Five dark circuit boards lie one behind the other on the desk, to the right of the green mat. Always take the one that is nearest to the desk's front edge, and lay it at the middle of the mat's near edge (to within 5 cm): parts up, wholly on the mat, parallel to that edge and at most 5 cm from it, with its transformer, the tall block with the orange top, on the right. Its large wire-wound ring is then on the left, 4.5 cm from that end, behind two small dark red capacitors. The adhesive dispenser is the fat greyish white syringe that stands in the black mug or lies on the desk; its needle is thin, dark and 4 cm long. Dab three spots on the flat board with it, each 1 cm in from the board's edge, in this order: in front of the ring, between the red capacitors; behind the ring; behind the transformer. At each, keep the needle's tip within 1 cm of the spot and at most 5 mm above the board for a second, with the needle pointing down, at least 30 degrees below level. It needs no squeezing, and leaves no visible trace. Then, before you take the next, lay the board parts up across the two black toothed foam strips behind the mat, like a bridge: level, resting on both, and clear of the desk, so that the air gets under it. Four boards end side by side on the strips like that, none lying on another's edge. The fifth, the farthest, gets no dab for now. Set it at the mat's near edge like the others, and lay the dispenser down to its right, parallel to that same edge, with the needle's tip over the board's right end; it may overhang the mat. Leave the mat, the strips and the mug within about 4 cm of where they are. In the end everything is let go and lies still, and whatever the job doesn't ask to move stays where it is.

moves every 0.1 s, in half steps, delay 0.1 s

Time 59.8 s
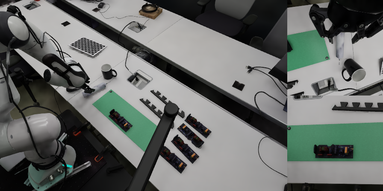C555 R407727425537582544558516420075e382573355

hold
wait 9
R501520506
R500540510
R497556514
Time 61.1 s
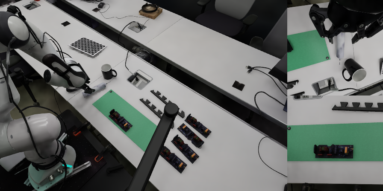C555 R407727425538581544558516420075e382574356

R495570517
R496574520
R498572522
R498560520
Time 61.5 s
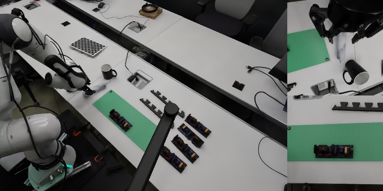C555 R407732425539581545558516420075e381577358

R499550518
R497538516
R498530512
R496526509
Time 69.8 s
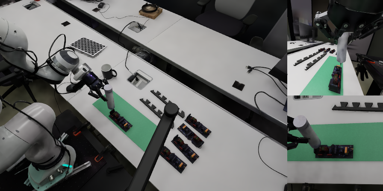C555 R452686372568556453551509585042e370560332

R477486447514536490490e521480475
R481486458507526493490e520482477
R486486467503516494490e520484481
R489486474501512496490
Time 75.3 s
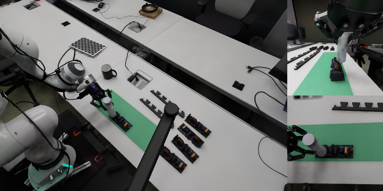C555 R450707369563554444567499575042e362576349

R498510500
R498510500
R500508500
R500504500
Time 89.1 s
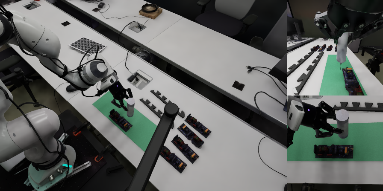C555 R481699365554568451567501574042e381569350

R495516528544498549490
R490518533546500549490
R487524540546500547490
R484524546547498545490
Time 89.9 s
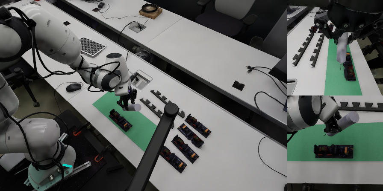C555 R480706370514597482567504575042e408557334

R497538552540498536490
R497542552538498535490
R490550553538500535490
R486560552536500539490
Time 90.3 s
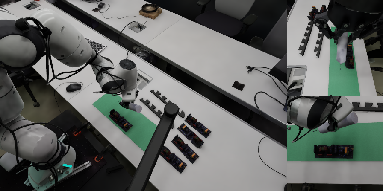C555 R478709376495600504565501576042e418557331

R482572556535500541490
R479580557533500543490
R477586559533502543490
R475590560531502540490
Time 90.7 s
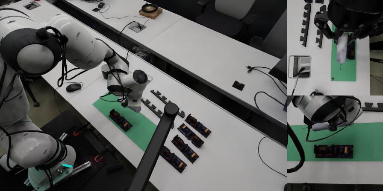C555 R475713382475594521564500577042e427561332

R478594555526504533490
R479598547521504528490
R485598536513504521490
R487594526508506514490
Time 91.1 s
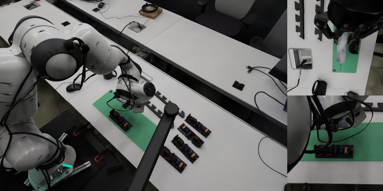C555 R472721388461586533563499578042e436569335

R490580521502506511490
R489572516501506508490
R492564513501506506490
R490558510501508506490
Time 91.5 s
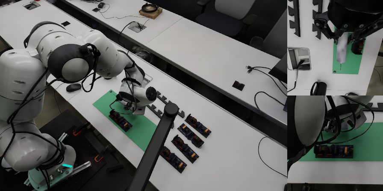C555 R472728389458584534562499578042e441574339

R490558508501508506490
R491558506499508506490
R489560506499508506490
R489556506499508504490
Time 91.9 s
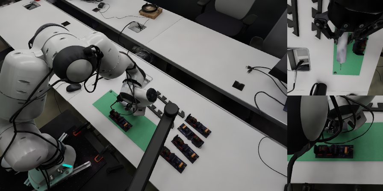C555 R472731390458584534562499578042e442576340

R489554504499508504490
R489554504499508504490
R491550502499508504490
R491548502499508504490
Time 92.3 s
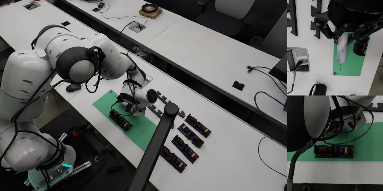C555 R472732390458584535562499578042e443578341

R489544502499508504490
R489542504499508504490
R487542504499508504490
R487542504499508504490
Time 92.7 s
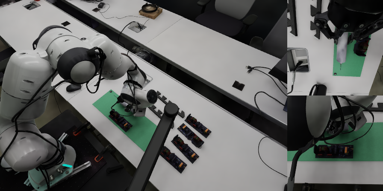C555 R472733390457583535562499578042e444579341

R490540500497506504490
R496532497
R502518498
R504504501
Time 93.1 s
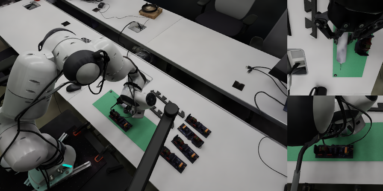C555 R470738391456583536564501577042e445582342

R504502501
R504502501
R504502501
R504502501
R504502501
R504502501
R504502501498502498524
R504502501498502498524
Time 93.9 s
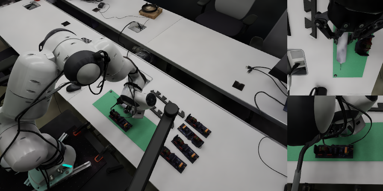C555 R470738391456583536564501577042e445582343

R504502501498502498524
R498500500500500500516
R492500497500500502507
R493500495
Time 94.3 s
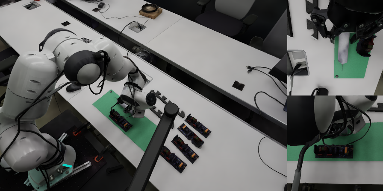C555 R472738391458583536565500576066e445582343

R493500495
R495498495
R494498497
R494496497
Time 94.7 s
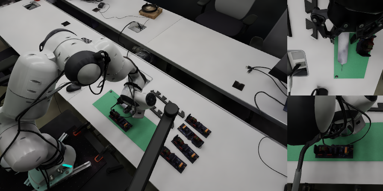C555 R471739391458583536565500576066e445582343

R494496497
R494496497
R494472497498500500500
R493448495
R484428487491500492505
R476412477486500485505
R459422460476500475500
R447438448468500466500
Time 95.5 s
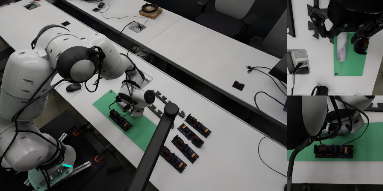C555 R470733390461585535566500575071e441577342

R434454437463502459500
R435464435461502458500
R451470446471500468500
R462472452476500473500
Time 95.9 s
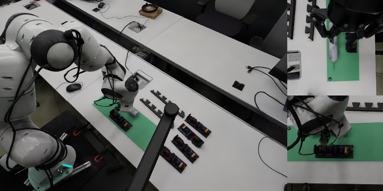C555 R462729384477595519567501574071e428568342

R477474459480502476500
R485476461482502476500
R483476470484500479500
R485478481489500484500
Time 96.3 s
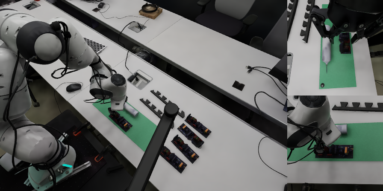C555 R457728378488599508568502574071e419565343

R488478486492500486500
R492478486494500487500
R493478484492500486500
R490478486492500486500
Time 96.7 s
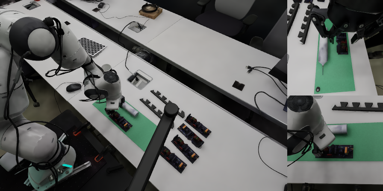C555 R455727375494600503568502573071e414564344

R490478490494498487500
R491480496496498489500
R496480499499498494500
R502482502
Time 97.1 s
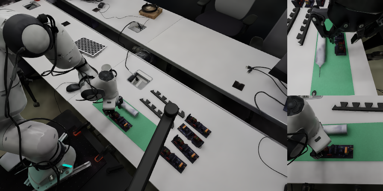C555 R453727373498600499569502573071e411564344

R506482503
R506482503
R503482505
R501482504
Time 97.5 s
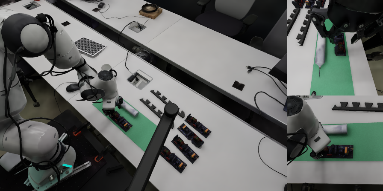C555 R454726373499600499569502573071e410563344

R497486504
R498492502
hold
hold
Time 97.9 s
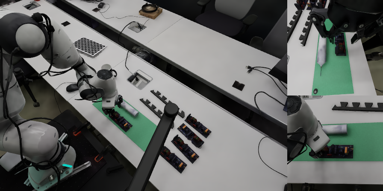C555 R453724374500600500568500573071e409562342

R502504500
R502504500
R502504500
R502504500
R502504500
R502504500
R502504500
R502504500
R502504500
R502504500
R502504500
R502504500
R502504502
R502502502
R501502504
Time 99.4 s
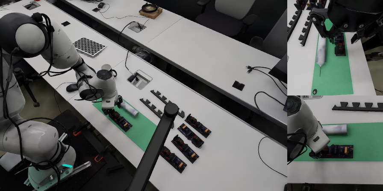C555 R453724373500600499568501573071e409562342

R501500504
R501500504
hold
hold
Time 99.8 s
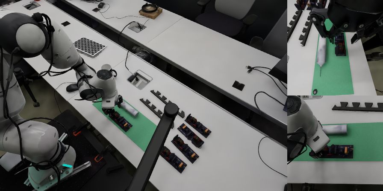C555 R454724373500600499568500573071e409562343

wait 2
R498520500
R500534498
R500538498
R505542497
R507538497
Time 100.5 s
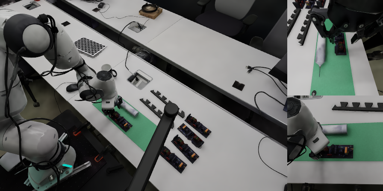C555 R453728373500600499569501573071e411564345

R508534499
R508524501
R506522501
R506520503
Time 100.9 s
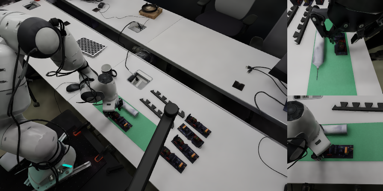C555 R453732373500600498569501573071e414568349

R504520503
R504516501
R504514501
R504514501
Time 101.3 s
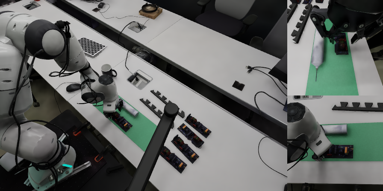C555 R453735373500600498569501573071e416570350

R504510501
R504506501
R504502501
hold
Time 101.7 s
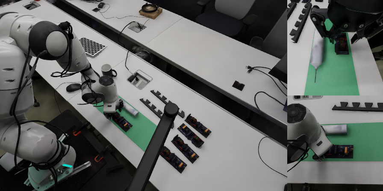C555 R453736373500600498569501573071e417571351

R504500501502498500460
R502500500502498500460
R502500500502498500460
R502500500502498500460
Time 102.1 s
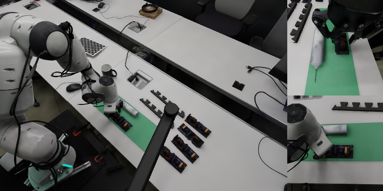C555 R454736373500600499569501573052e417571351

R502500498502500500460
R500500500500500500463
R500500500500500500473
R498500500500500500477
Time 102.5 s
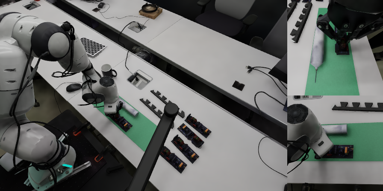C555 R454737373500600499568500573023e418571350

R498500500500500500477
R498500500500500500477
R498500500
R498500500
R498500500
R498500500
R498500500
R500500500
R498500500
R498500500
R500474500500492500490
R500448500500486500490
R502416502500474500490
R500388502500468502490
R502384509501464504490
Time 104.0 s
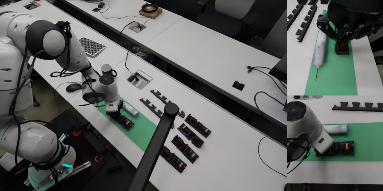C555 R457733374503600499561499579023e415569349

R506392513501462506490
R519424520501458508490
R533452522499454508490
R548474527499450506490
